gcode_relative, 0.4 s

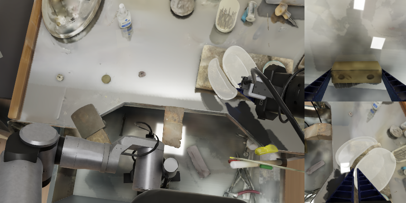R 410 -153 81, 26 64 -72, 96 -11 25, 8. L 166 44 -217, -7 -1 -100, 15 -99 0, 102. Camera 154 12 861, 24 6 -97, 12 -99 -3

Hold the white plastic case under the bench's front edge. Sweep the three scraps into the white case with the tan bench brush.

T1 G91 G1 X0.0 Y0.0 Z0.0 A0.0 B0.0 C0.0 S0.0
T2 G91 G1 X0.0 Y-0.7 Z0.3 A0.4 B0.4 C0.1 S55.9
